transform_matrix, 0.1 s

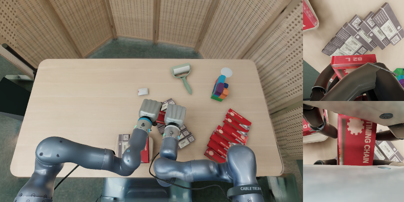R 417 -97 152, 4 34 -94, 99 -16 -2, 58, tips -20 90 123, -37 137 138, -41 83 88, -49 72 69, -62 80 53. L 430 -48 156, -10 -45 -88, 97 -23 1, 58, tips 16 84 125, 31 131 140, 31 77 82, 45 70 68, 61 81 61. Camera 223 -27 897, 36 1 -93, 2 -100 0
right matrix: 0.162 0.986 0.036 0.417 0.926 -0.164 0.341 -0.097 0.342 -0.022 -0.939 0.152; gripper: 0.058; thumb: -0.020 0.090 0.123; index: -0.037 0.137 0.138; middle: -0.041 0.083 0.088; ring: -0.049 0.072 0.069; little: -0.062 0.080 0.053
left matrix: 0.206 0.973 -0.103 0.430 0.860 -0.230 -0.455 -0.048 -0.466 0.005 -0.885 0.156; gripper: 0.058; thumb: 0.016 0.084 0.125; index: 0.031 0.131 0.140; middle: 0.031 0.077 0.082; ring: 0.045 0.070 0.068; little: 0.061 0.081 0.061

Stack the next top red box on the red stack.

right matrix: 0.159 0.987 0.034 0.417 0.922 -0.161 0.351 -0.092 0.352 -0.024 -0.936 0.156; gripper: 0.078; thumb: -0.021 0.086 0.126; index: -0.037 0.142 0.138
left matrix: 0.199 0.974 -0.105 0.430 0.867 -0.225 -0.445 -0.044 -0.457 -0.003 -0.889 0.150; gripper: 0.028
